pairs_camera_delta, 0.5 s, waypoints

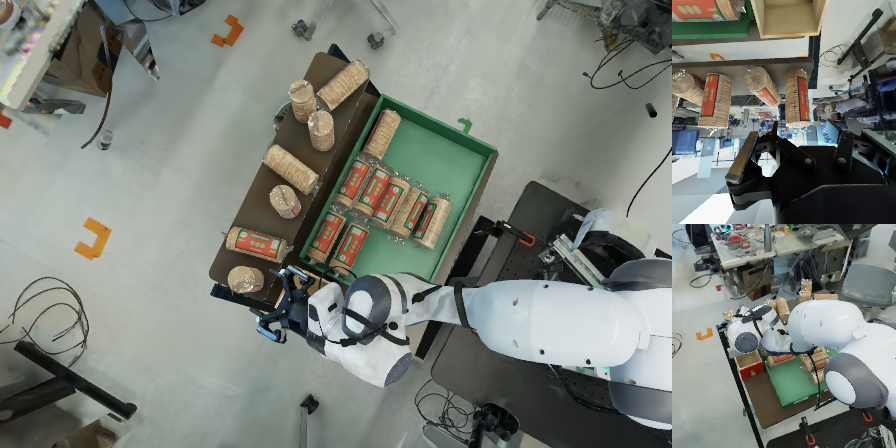R -153 138 956, -74 -29 60, -44 89 -11, 84. Camera 1225, 0 -12 -99

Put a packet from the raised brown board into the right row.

position x=-46 y=-18 z=+37 rotation rx=+0.0 ry=+0.0 rz=+0.0 grip=+1
